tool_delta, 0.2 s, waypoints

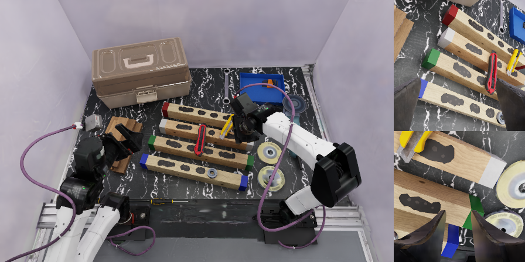R 163 820 440, -3 93 37, 99 -2 14, 32. L -235 694 379, 15 36 92, 85 -52 6, 91. Camera 947, -1 86 51, 100 2 0

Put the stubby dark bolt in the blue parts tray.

R453493499490488522499 L500500500
